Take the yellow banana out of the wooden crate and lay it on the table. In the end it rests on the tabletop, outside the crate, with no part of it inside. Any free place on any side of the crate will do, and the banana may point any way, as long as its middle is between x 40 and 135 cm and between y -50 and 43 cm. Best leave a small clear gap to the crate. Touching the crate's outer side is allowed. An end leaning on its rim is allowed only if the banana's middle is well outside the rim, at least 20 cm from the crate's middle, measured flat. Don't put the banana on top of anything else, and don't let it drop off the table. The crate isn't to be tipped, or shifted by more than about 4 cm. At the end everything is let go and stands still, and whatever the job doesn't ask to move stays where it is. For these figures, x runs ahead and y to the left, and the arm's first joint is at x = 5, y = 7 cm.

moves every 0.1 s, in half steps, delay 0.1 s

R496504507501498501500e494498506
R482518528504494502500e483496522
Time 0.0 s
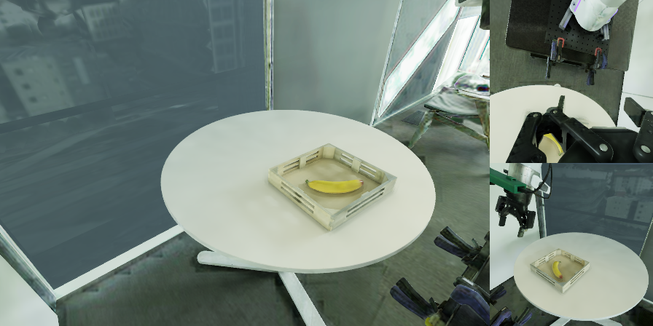C534 R615545364501592461433472431088e658451284

R460540560511486503500e462494547
R436566595515478505500e437494576
R411592621520468503500e411498607
R389616642521460505500e388506632
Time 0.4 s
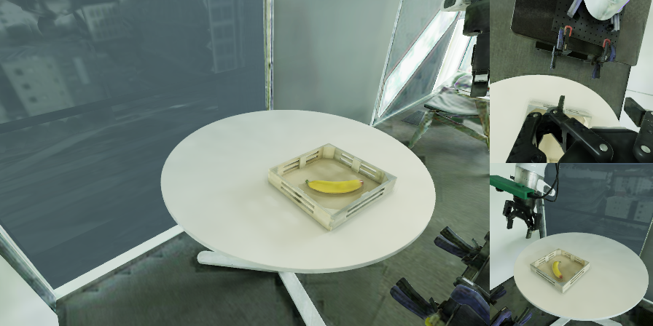C534 R609552374502595470440477424088e653451290

R374640651522454506500e372522647
R362660651521448508500e364538658
R361676644522446509500e364558658
R364682630521446510500e367574650
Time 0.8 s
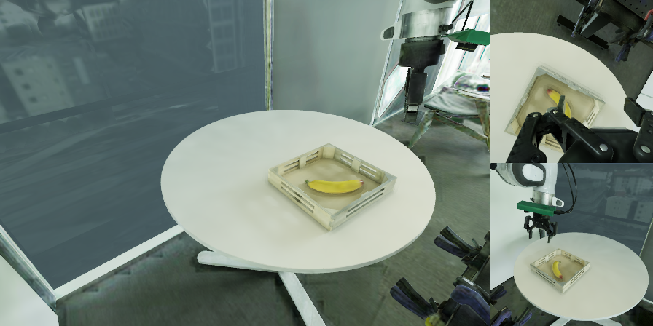C534 R590574395505599485461488409088e637454308

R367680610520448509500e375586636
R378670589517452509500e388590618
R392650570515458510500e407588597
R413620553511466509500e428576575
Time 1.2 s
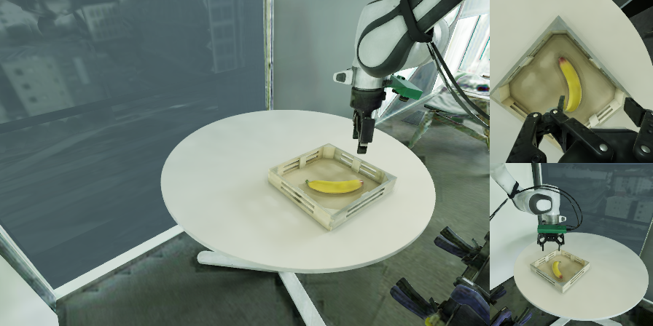C534 R573601407503600496485497401088e621464325

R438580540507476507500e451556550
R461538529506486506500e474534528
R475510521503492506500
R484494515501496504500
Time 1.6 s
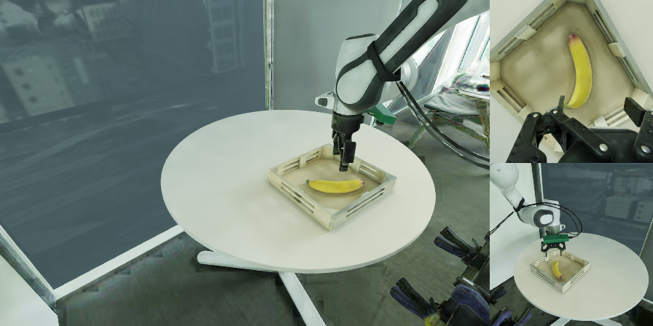C534 R567612411502600499494499400088e614472332

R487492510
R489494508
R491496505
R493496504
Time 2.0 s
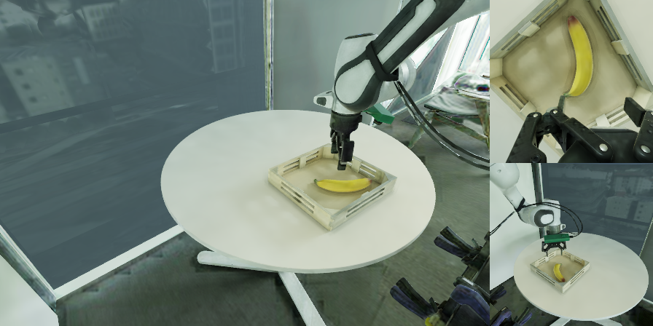C534 R566611412501600500495500400088e614472332

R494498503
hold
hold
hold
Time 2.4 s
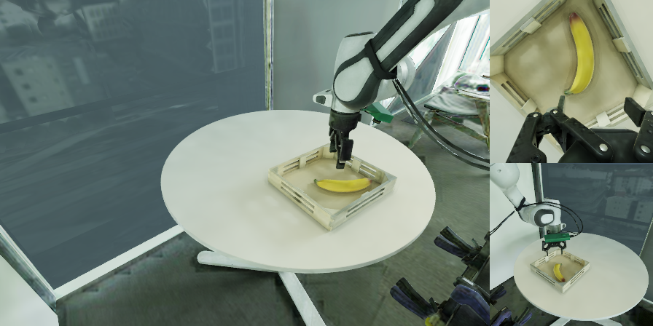C534 R565611412500600500496500400088e614472333

hold
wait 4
R521522499500500500487
R542544501500498500487
R540542501500498500490
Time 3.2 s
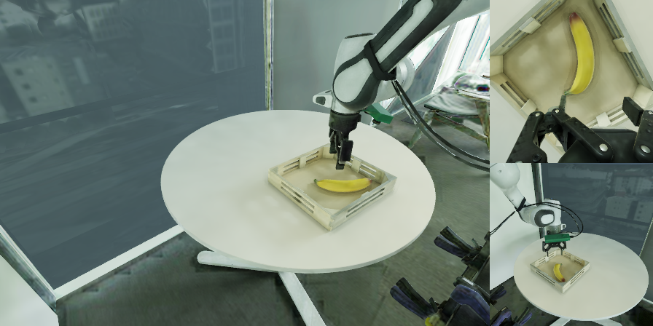C534 R566613412501600499496499400075e614473334

R545556501
R545564501
R537558498
R527562499
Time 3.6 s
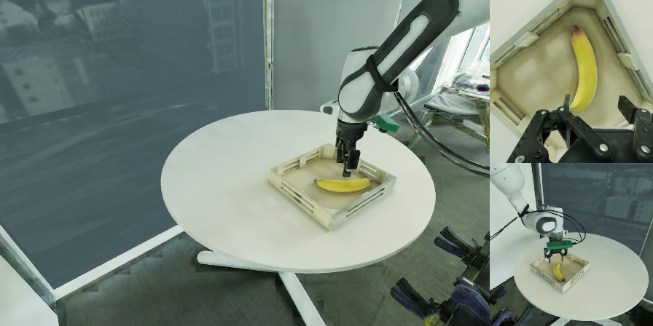C534 R574622413501600498496498400075e614476337

R516558499
R507554499
R503548500
R500540503
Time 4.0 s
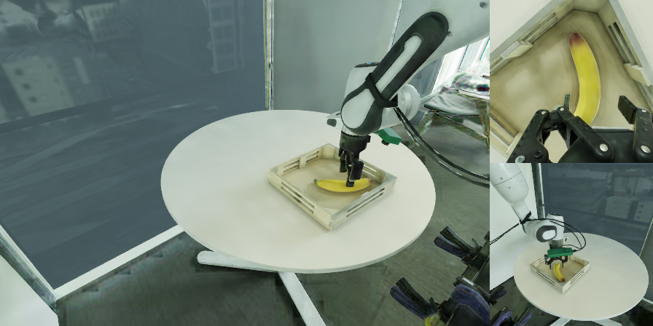C534 R576630412501600498496498400075e613480341

R498530504
R497524508
R497518508
R497518508
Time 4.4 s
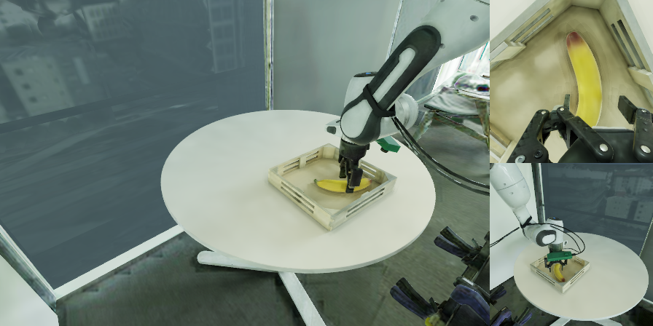C534 R576634411501600498496498400075e611483343

R497518508
R497520508
R497516508
R497510508
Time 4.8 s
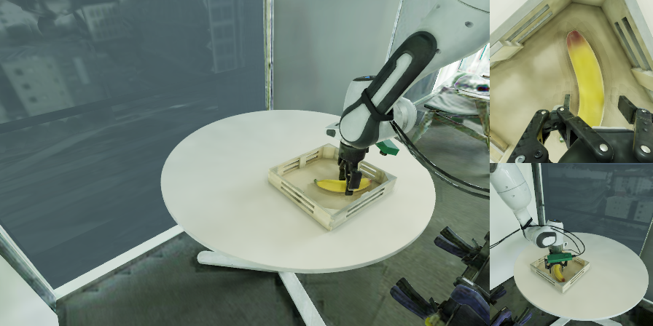C534 R576637411501600498496498400075e611485344

R497506508
R496502507
R498500504
hold
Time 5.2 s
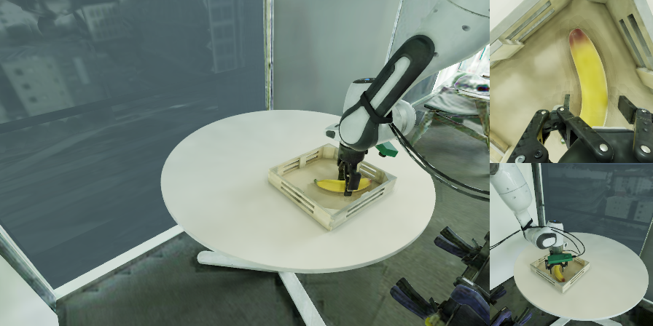C534 R576638412500600499496499400075e611485344

hold
hold
R502500496
R502500496
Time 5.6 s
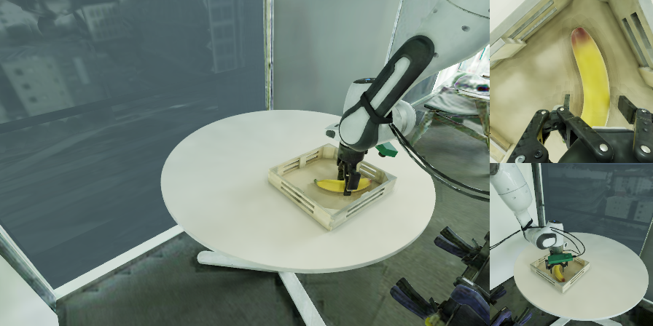C534 R576638413500600500497500400075e611486344

R502500496
R502500496
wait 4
R500498500500500500460
R500498500500500500460
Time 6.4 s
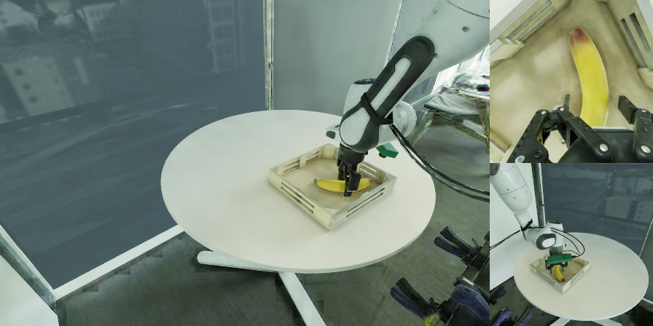C534 R576638412500600500497500400071e611486344

R500498500500500500460
R500498500500500500460
R500498500500500500460
R500498500500500500460
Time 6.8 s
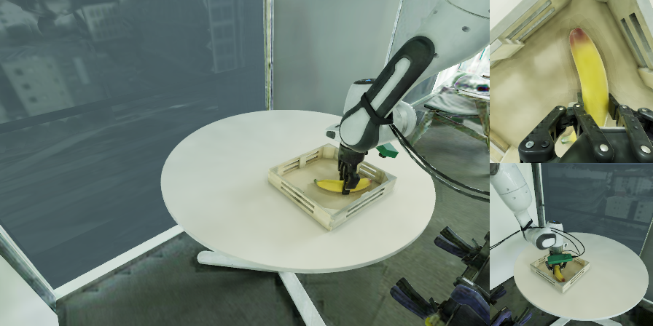C534 R576638412500600500497500400035e611486344

R500498500500500500465
R501498499500500500466
R501498499500500500466
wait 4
R501466499
R501434499
